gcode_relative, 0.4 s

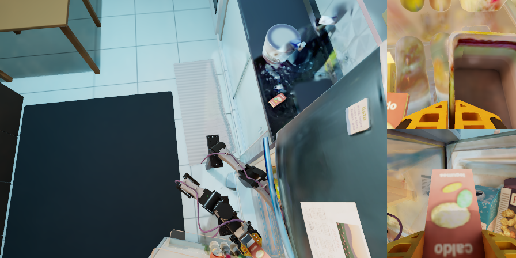R 44 -291 322, 52 -84 15, -85 -52 3, 41. L 395 -311 59, 76 -25 -61, -20 -97 14, 2. Camera -166 -89 1248, 4 31 -95, 99 -11 0

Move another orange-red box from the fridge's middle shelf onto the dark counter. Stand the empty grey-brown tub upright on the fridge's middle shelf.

T1 G91 G1 X0.0 Y0.0 Z0.3 A0.0 B0.0 C0.0 S31.2
T2 G91 G1 X-0.1 Y0.0 Z1.1 A-0.1 B0.2 C0.0 S25.9
